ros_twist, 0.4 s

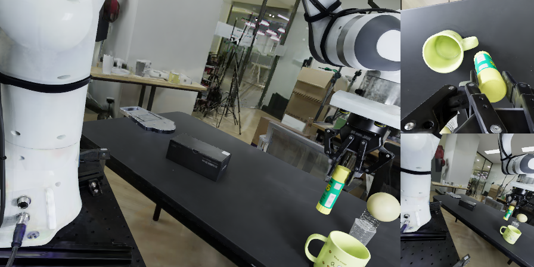R 557 -212 229, -1 -1 -100, -21 98 -1, 32. Camera -47 -442 430, 59 73 -34, 81 -52 27

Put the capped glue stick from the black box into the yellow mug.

twist: {linear: {x: 0.017, y: -0.094, z: -0.013}, angular: {x: 0.00, y: 0.00, z: 0.00}}
gripper: {position: 0.000}
